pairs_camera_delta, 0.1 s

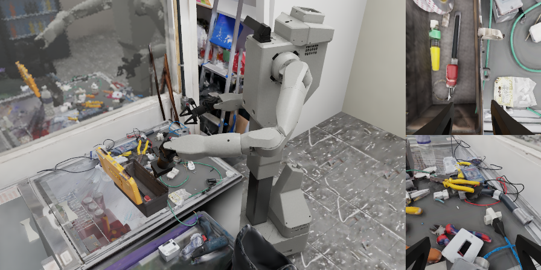R -118 -99 2197, -88 46 -8, -35 -53 77, 89. L -211 191 1727, -29 62 73, 77 -30 56, 39. Camera 1307, 0 -83 -56

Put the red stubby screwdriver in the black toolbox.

R: position x=+0 y=+1 z=+2 | L: position x=+9 y=-4 z=+1 rotation rx=+0.5 ry=-0.2 rz=+0.3 grip=+1
